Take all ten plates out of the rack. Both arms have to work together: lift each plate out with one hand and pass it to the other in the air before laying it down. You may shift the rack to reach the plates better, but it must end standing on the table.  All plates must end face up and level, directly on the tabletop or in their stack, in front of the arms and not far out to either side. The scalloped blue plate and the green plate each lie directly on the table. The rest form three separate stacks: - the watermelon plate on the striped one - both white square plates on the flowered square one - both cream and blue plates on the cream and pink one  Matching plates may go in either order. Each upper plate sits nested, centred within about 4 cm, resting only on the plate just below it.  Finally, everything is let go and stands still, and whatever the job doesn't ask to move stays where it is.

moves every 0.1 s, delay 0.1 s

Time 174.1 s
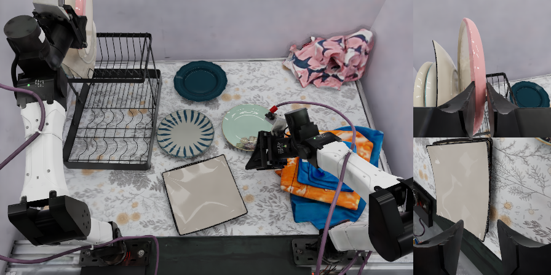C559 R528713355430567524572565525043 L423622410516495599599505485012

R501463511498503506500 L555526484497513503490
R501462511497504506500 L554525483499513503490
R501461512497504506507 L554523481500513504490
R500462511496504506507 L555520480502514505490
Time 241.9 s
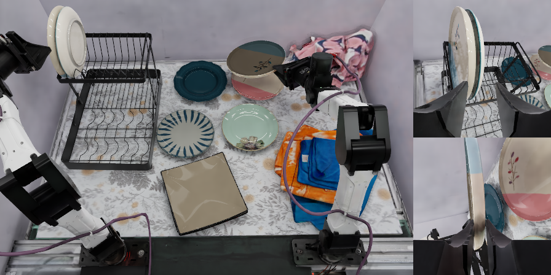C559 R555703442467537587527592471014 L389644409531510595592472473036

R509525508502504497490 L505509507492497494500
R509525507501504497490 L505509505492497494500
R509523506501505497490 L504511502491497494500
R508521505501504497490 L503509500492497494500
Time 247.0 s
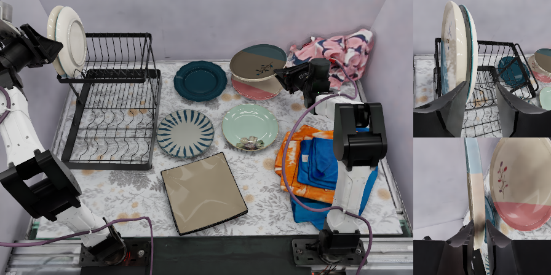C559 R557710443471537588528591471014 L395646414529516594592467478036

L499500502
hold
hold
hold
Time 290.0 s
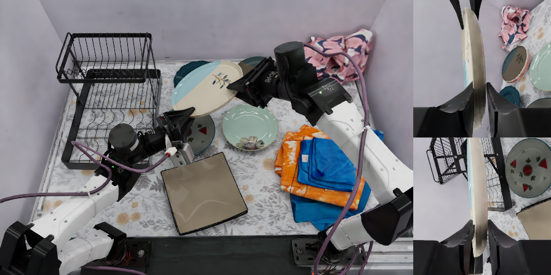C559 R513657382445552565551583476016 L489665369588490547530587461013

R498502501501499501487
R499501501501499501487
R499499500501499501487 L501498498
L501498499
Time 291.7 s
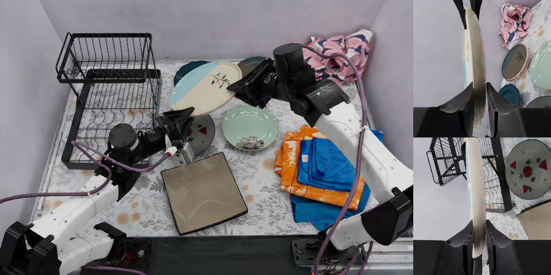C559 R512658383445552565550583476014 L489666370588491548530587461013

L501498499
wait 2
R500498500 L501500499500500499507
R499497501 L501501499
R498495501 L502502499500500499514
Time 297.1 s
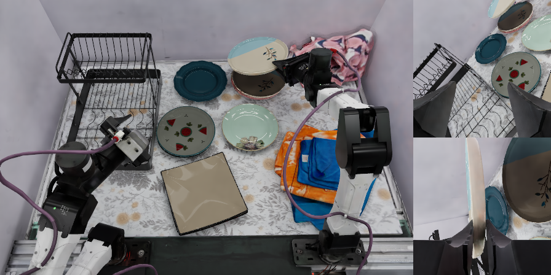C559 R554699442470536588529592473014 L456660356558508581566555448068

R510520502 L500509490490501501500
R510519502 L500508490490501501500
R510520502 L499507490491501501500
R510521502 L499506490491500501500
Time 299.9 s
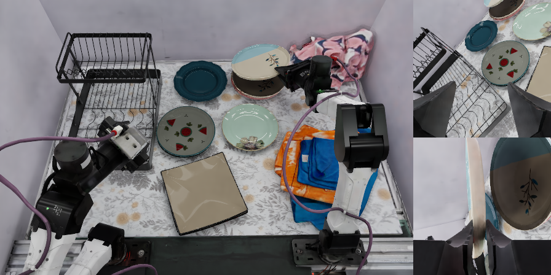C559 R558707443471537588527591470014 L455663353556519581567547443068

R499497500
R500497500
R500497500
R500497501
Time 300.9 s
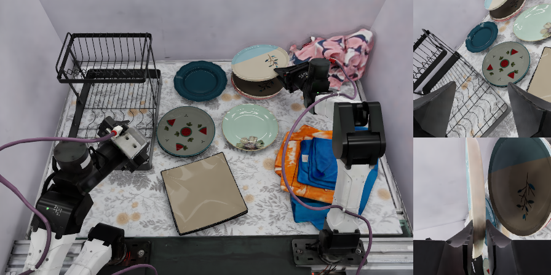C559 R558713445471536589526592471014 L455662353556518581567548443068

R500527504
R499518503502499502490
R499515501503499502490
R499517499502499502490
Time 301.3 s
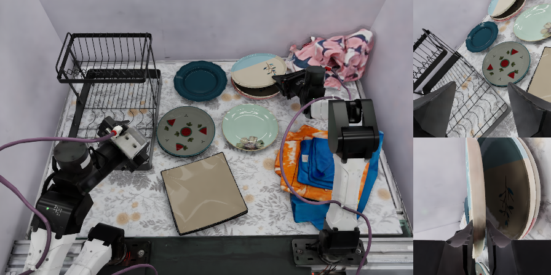C559 R558721446471538588526592469014 L455662353556518581567548443068

R499524497
R500531494
R501536492497498501490
R501538490496498501490
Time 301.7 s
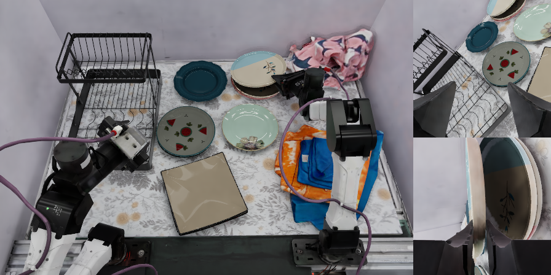C559 R558723448471534590525593473014 L455662353556518581567548443068

R502536490496498501490
R502537489495499501490
R501537488494499500490
R501536488493499500490
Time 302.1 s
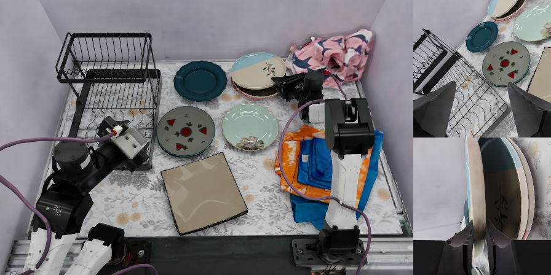C559 R558726448471531590524594476014 L455662353556518581567548443068

R500534488493499500509
R500533488492499500500
R500531488490499498514
R500531487487499496513
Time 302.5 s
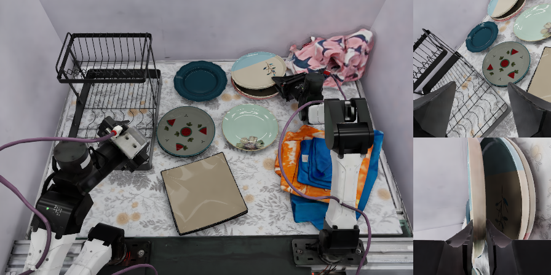C559 R559725449471529591524595478015 L455662353556518581567548443068

R501530485481499491515
R502528484476499486506
R505521484472500480509
R507508485473500477505
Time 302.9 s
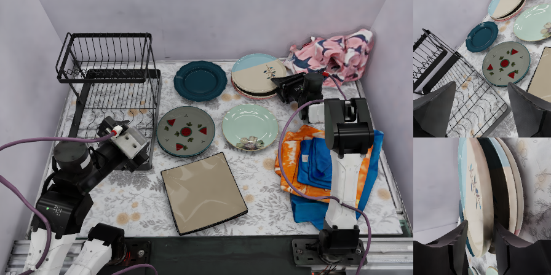C559 R559730448471538588527591469032 L455662353556518581567548443068

R507500484475500477507
R507502479476500478500
R509512473478500483500
R511520468480500487500
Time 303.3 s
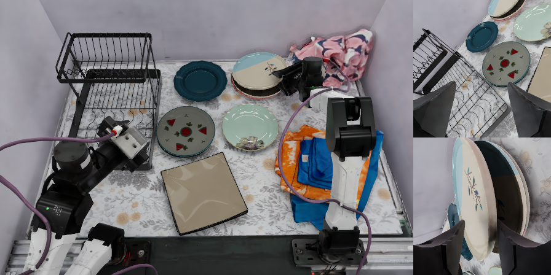C559 R560724450479552583540582459040 L455662353556518581567548443068

R514521467482499490500
R514516468485499492500
R516504467488499493500
R518495465489499494500
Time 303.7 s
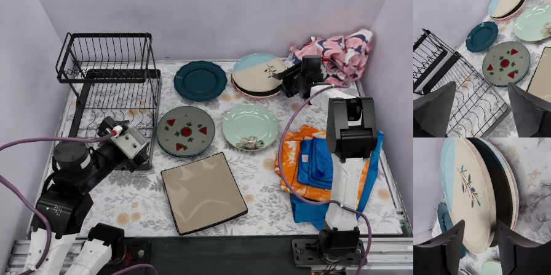C559 R561725447482559579544577454040 L455662353556518581567548443068

R522482463489499495500
R523473462489499495500
R520469456488498495500
R517476448484498495500
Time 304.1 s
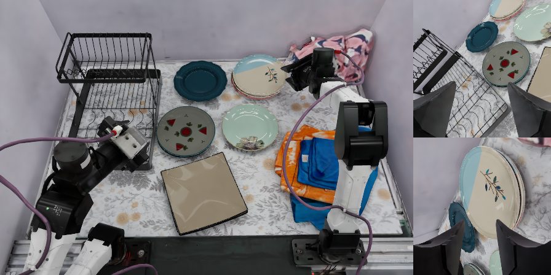C559 R567709444484554583544579458040 L455662353556518581567548443068

R513482443481497496500
R511485441479497496500
R509495446478497496500
R507505452479498496500
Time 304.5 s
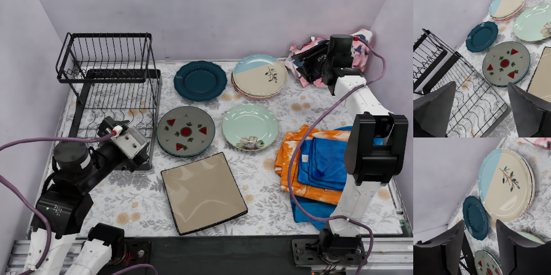C559 R570689437484551585545580460040 L455662353556518581567548443068

R505523460478498496500
R504538465478498496500
R503544470478498496500
R504542473480498496500
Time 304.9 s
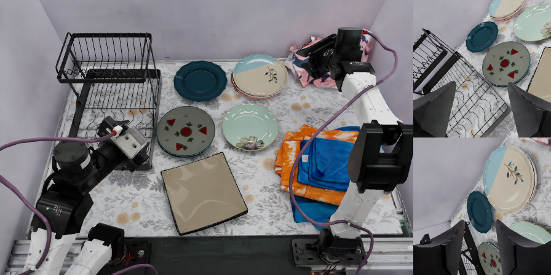C559 R571682432484552584545579459040 L455662353556518581567548443068

R504541474481498497500
R504539475481498497500
R503538476482499497500
R502535478483499498500
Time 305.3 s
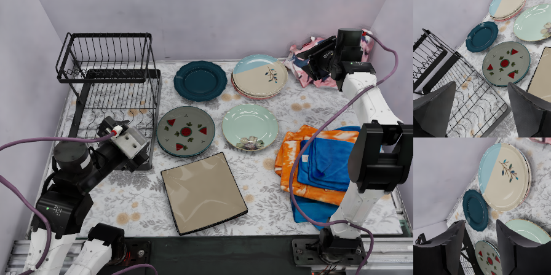C559 R571684431484555582547577457040 L455662353556518581567548443068

R500530481485500499500
R500526484487500500500
R500522487490501500500
R500518490492501501500
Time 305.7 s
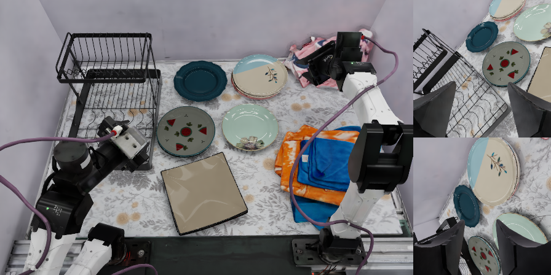C559 R571688428484562577549573452040 L455662353556518581567548443068

R500514493494501501500
R500509496496500501500
R500505499
R500503501
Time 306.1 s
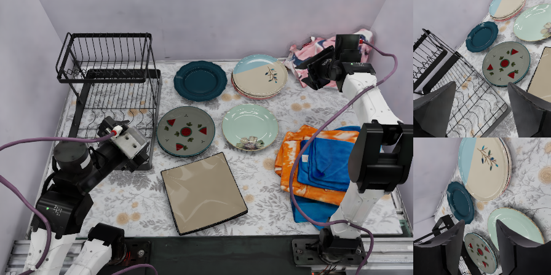C559 R571692425484566573549570448040 L455662353556518581567548443068

R500502502
R500502502
R501501502
hold
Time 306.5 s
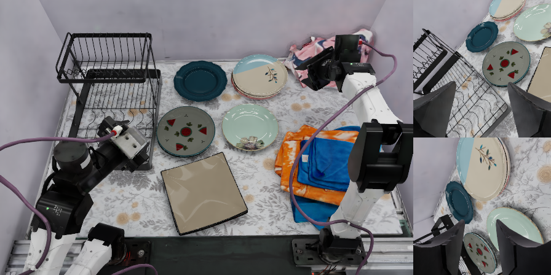C559 R571692425484567573548570447040 L455662353556518581567548443068

R501499502
R500498501
R499498501
R499498501
R499498501
R499498501
R499498501
R499498501
R499498501
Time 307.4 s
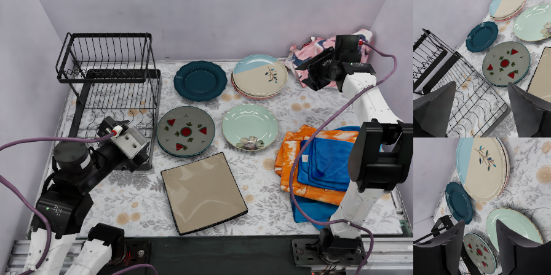C559 R572693425484567573548570447040 L455662353556518581567548443068

hold
hold
hold
hold
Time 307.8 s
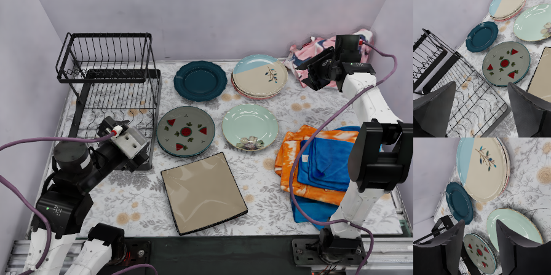C559 R572693425484566573548570447040 L455662353556518581567548443068

hold
hold
hold
hold
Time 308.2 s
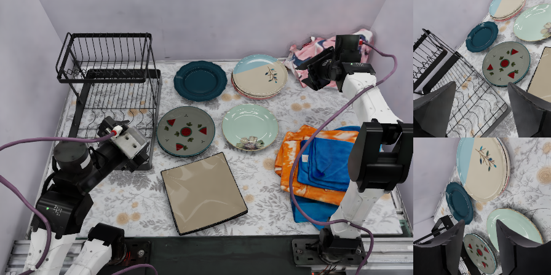C559 R572693425484566573548570447040 L455662353556518581567548443068

done
